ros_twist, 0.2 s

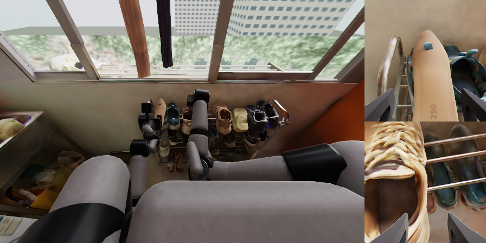R 601 -36 143, 54 -8 -84, -14 -99 1, 37. L 528 213 191, 97 1 -23, 0 -100 -1, 61. Base. Camera 66 59 621, 69 0 -72, 0 -100 1

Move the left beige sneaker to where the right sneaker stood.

right_twist: {linear: {x: -0.007, y: 0.052, z: -0.021}, angular: {x: 0.02, y: 0.02, z: 0.03}}
right_gripper: {position: 0.038}
left_twist: {linear: {x: 0.000, y: 0.000, z: 0.000}, angular: {x: 0.00, y: 0.00, z: 0.00}}
left_gripper: {position: 0.060}
cmd_vel: {linear: {x: 0.000, y: 0.000}, angular: {z: 0.00}}
